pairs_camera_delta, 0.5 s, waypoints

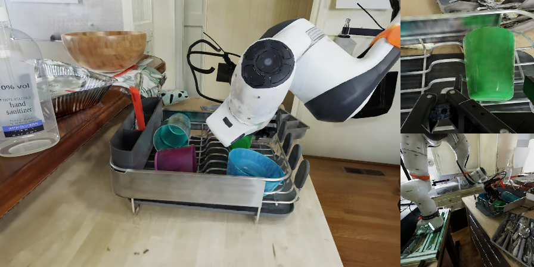R 104 1 688, 4 27 96, 99 13 -8, 73. Camera 405, 4 -90 -44

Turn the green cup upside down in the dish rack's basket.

position x=-1 y=+19 z=+14 rotation rx=-1.5 ry=-0.3 rz=+1.6 grip=-4
